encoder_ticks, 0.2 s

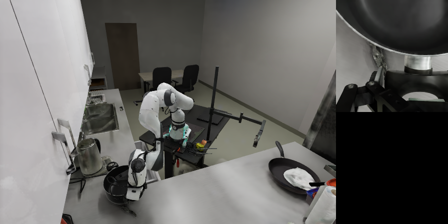R joints 2 52 15 -85 -31 125 -43, 663 114 74, -7 -25 -97, -97 25 1, 88. Camera 1088 642 967, -74 -51 -45, -57 82 0
2066,2641,2218,1084,1690,3467,1556,88

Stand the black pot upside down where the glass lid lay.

2066,2641,2218,1084,1690,3467,1556,47
